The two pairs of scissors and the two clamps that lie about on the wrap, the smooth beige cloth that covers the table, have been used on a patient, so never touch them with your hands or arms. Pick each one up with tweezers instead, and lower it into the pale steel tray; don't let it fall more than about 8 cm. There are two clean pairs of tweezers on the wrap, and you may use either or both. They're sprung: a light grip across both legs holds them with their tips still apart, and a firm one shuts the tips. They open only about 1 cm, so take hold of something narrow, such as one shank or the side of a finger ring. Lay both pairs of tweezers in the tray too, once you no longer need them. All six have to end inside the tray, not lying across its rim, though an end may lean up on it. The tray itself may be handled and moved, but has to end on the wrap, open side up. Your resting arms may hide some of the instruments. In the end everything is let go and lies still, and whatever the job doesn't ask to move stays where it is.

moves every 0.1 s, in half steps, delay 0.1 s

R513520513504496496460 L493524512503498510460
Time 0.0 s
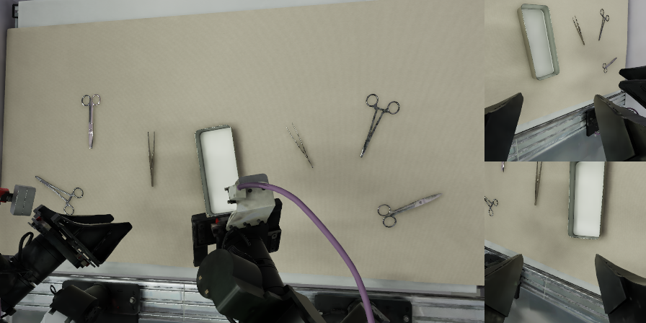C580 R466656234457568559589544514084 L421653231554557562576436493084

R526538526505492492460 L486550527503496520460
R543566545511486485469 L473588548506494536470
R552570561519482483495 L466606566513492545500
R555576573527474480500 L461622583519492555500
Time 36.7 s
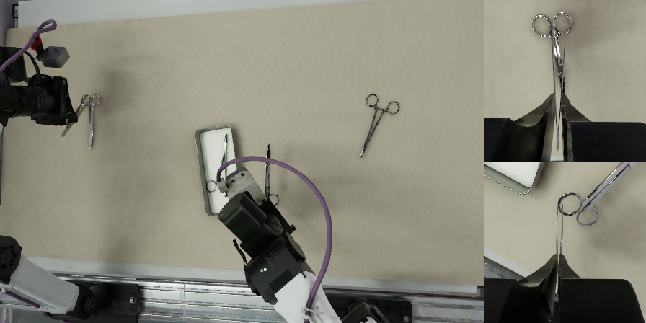C580 R477697228476594524579505561004 L370698284500598517599503485009

R392494539527442514496 L505496492498504494500
R410494532523450513496 L506496494
R437492520517466511496 L506496494
R455492513513478509496 L504496494
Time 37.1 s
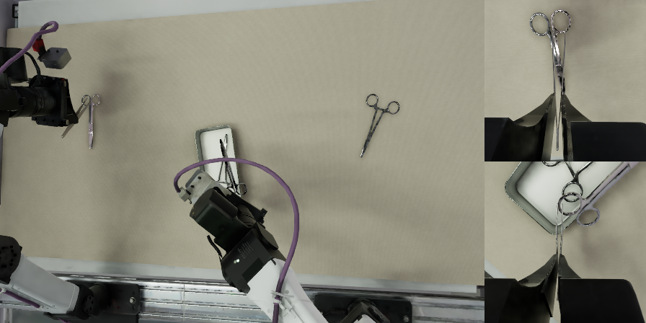C580 R464698233466591524560501580004 L371698283500599517599502483009

R466492508509488509496 L504496494
R472494506506492508496 L502496496
R472494504504494508496 L500496498
R474494504504494508496 L498496500
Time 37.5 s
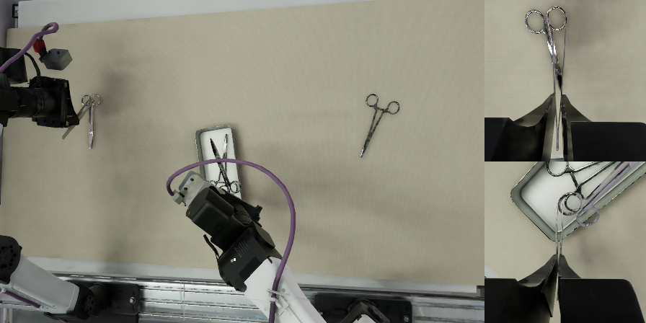C580 R462697233464590525556500583004 L371698282502599516598500483009

R476494504504496508496 L498496502
R484496503502496506496 L498496502
R490498503 L500496502
L500496502
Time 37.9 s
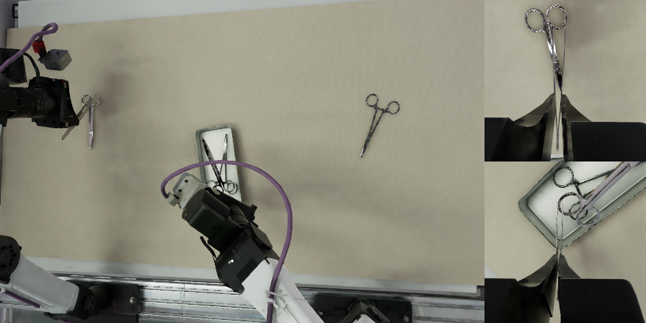C580 R459697234461588525554500584004 L371698282503599515598500483009

L500496502
L500496502
L500496502
L500496502
L500496502
L500496502
L500496502
L500496502
L500496502
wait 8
R498506500
R494510502500502500496
R492512502
R488516505
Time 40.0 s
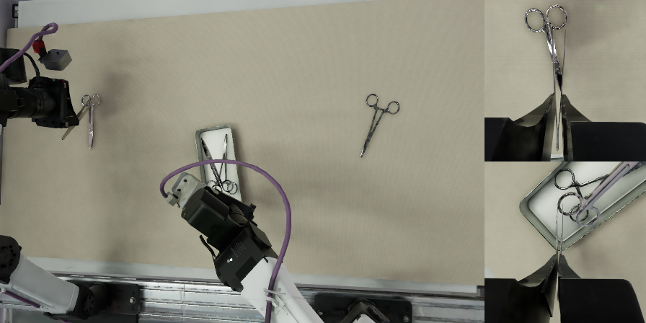C580 R459697234461589525553500585004 L371698282503599515598500483009

R487516509502504500496
R485514511
R485514511504506502496
R487512513504506504496
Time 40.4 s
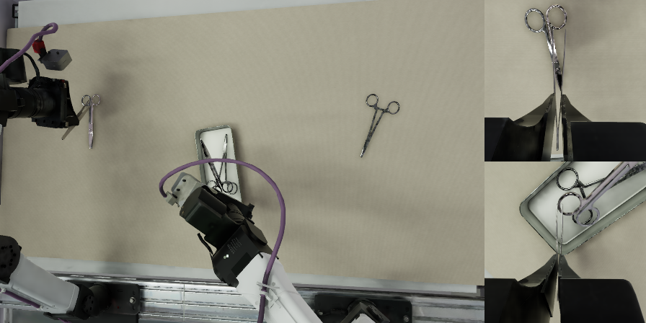C580 R458700233462589523553501585004 L371698282503599515598500483009

R487510513504506504496
R491514511504506504496
R495520508502508502496
R496522506502506502496
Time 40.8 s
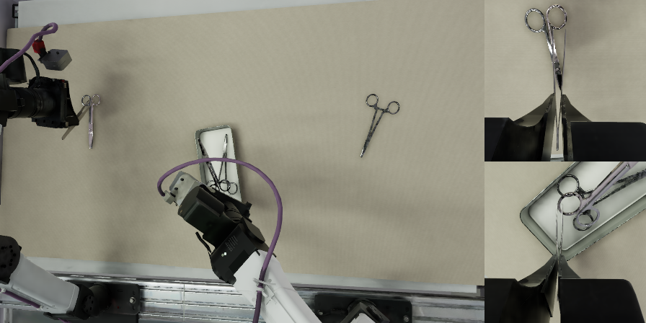C580 R456701234461589524552500585004 L371698282503599515598500483009

R500528504502506500496
R504532502502506500496
R506534498500506498496
R508536498500506498496
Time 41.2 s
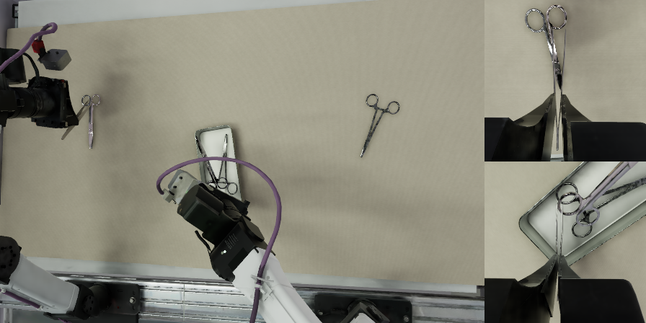C580 R455702235459588525553500585004 L371698282503599515598500483009

R508536498500506498496
R508536498500506498496
R508536496500506498496
R508536498500506498496
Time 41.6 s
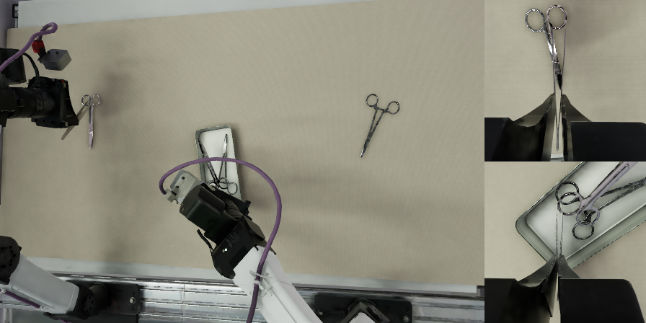C580 R455705235459588525553500585004 L371698282503599515598500483009

R508534498500506498496
R508528498500506498496
R510524497500506498496
R512524493498506498496
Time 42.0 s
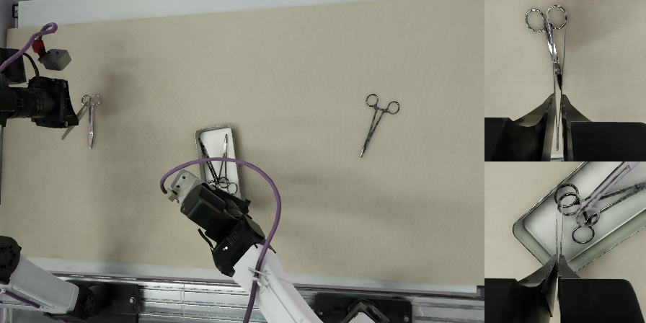C580 R454707236459588526553500585004 L371698282503599516598500483009

R514524493498506496496
R514522493498506496496
R514522493498506496496
R514520493498506496496
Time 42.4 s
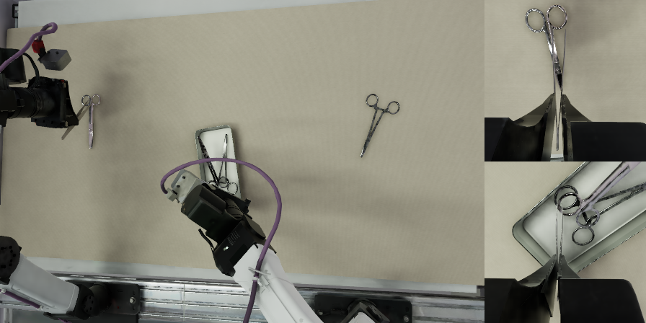C580 R454707236458587526553500585004 L371698282503599515598500483009

R500500500500500500496
R500500500
hold
hold
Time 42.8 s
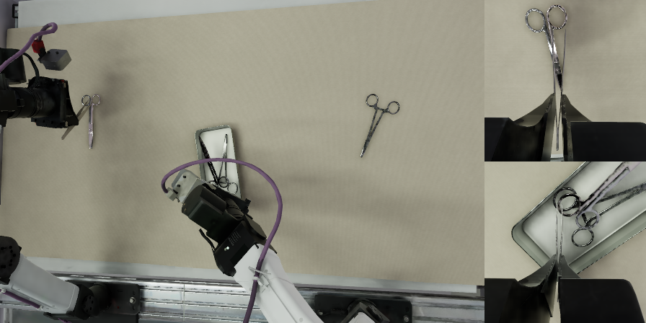C580 R454707236458587527554500584004 L371698282503599516598500483009

R500502500 L504510504
R500504500 L510520505502500500500
R500504500500500500514 L512528507
R500504500 L512536503
R500504500 L514542495
R500502500500500500491 L511544489
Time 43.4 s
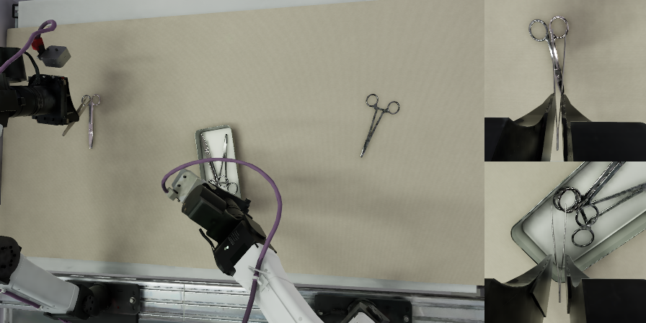C580 R454708236458587527554500584016 L371699285502598519598501483009

R500500500500500500490 L509542487494500500500
R500500500500500500493 L507542488494500500500
R500484500 L507536488494500500500
R500470500 L507530488494500500500
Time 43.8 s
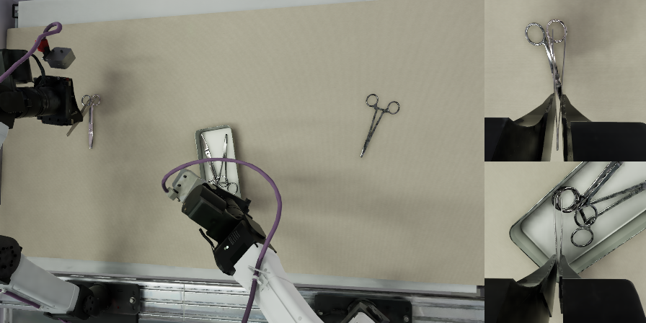C580 R454708236459587527554500584005 L372702285502598520598501482009

R500442500 L507526488494500498500
R500416500 L507526486492500499500
R496402502 L507526484492500499500
R494398504506500506500 L507524484492500499500
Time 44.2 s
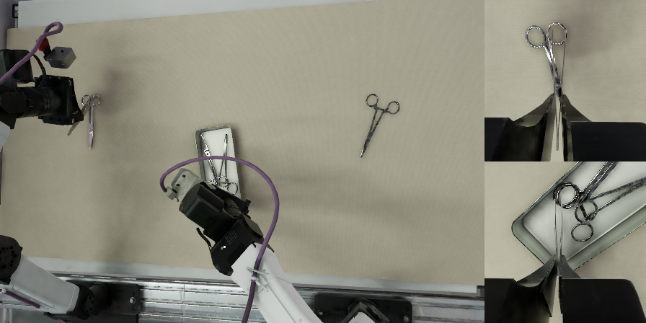C580 R455705236461589525554500584005 L372702285502598521598502482009

R498422502504500506500 L507522486492500499500
R502446498 L505516492
R502462498 L504510496
R498466502 L502510496
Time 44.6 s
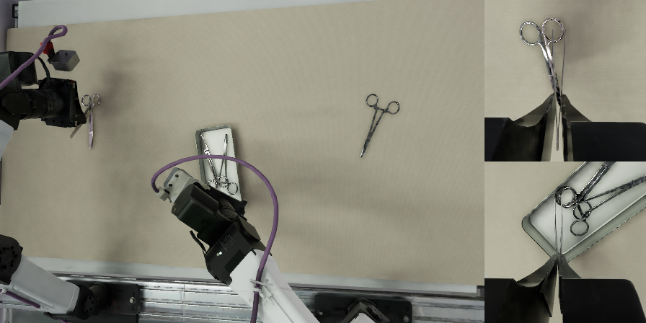C580 R455698236460588525554500584005 L372704284502598519598501482009

R494464504504500506500 L500510496
R492462506506500506500 L500510496
R492464506506500508500 L500510496
R494470506506500506500 L500508496
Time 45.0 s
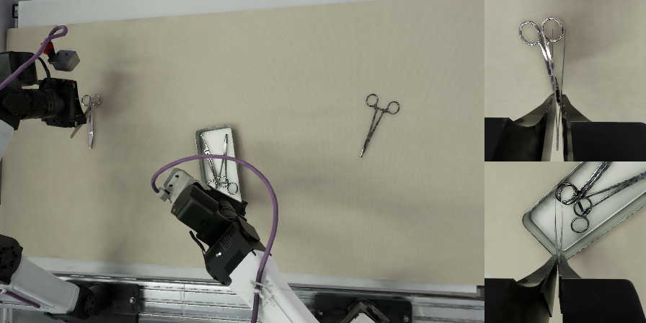C580 R455696236461588525554500584005 L372704284502598518598501482009

R496484502 L500508498
L500506498
R500506500 L500504498
R502508498
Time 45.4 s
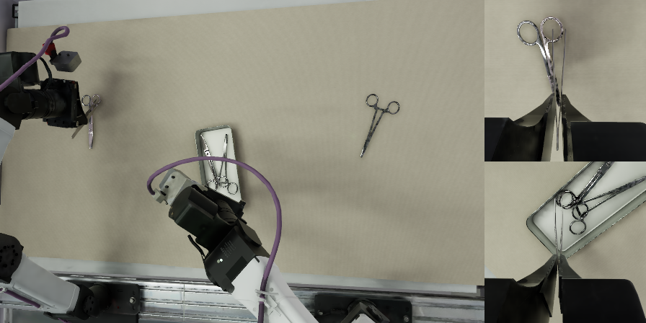C580 R454693237458586528554499584005 L372705283502598517598501482009

R500508500
R500508500
R500508498
R500508498
R500506500
R502506500
R502506500
R502506500
R502506500
R502506500
R502506500
R502506500
R502504500
hold
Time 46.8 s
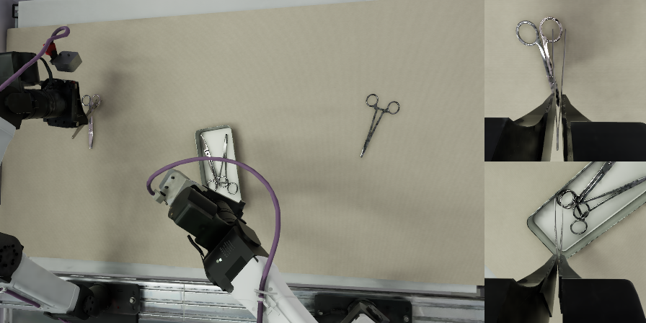C580 R454693236458587527554499584005 L373705283502598517598501482009

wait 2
R512484507 L502502500
R525464512 L502506500
R562468524504518504500 L502506500
R590470534513534509500 L502506502
R615476543521548515500 L500506504502500500492
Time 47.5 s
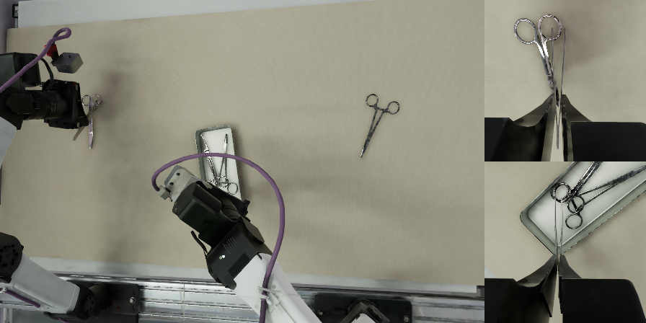C580 R458693238461588528557500582005 L373706282502599516598500482009

R623482546525556516500 L500504506502500500492
R616486559527560520500 L501502508
R610490567529562520500 L502502508
R609494571529564520500 L502502508
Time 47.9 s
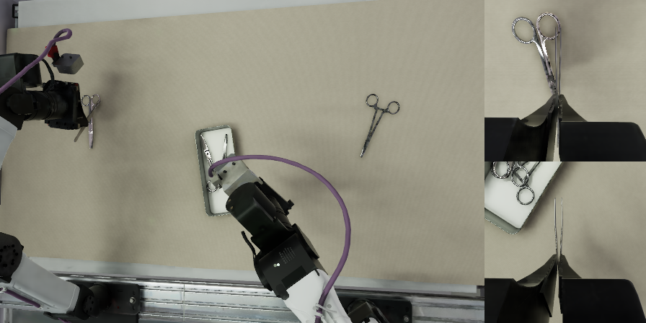C580 R479694243467583544577497564005 L373706282503599516598500482004

R607492573531564520500 L501502508
R603490580533564520500 L501494508
R603490582535564520500 L501488508
R591512576531552516500 L501480508
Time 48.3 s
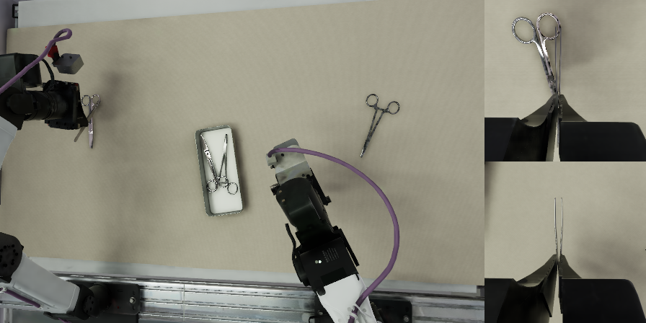C580 R498697251479577560593497536005 L373706282503599516598500482004

R579532571529540514500 L501472508
R548550555523524511500 L501466508
R520562539516512507500 L501460508
R500542530516504507500 L501466508
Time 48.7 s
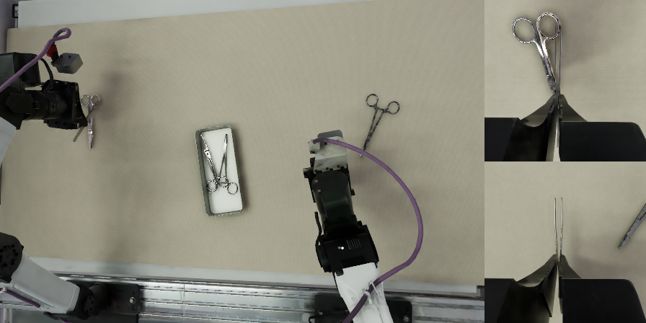C580 R510707257490572568599498516005 L373705282503599516598500482004

R494520530518502507500 L500472506
R494502532520502507500 L500476504
R496500524516502505500 L500478506
R497500516510502505500 L501478508
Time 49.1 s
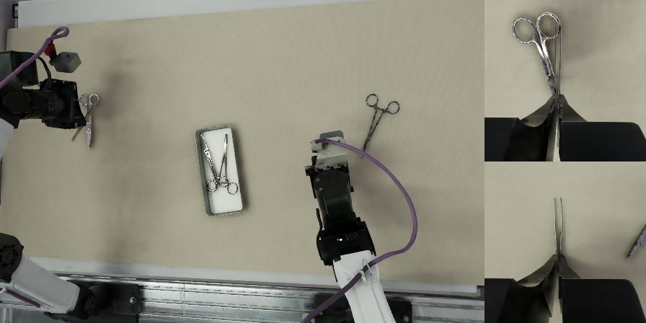C580 R511713258490570571599499515005 L373704282503599515598500482004

R501502508506502504500 L501480508
L500486504
L500492500
L502494500
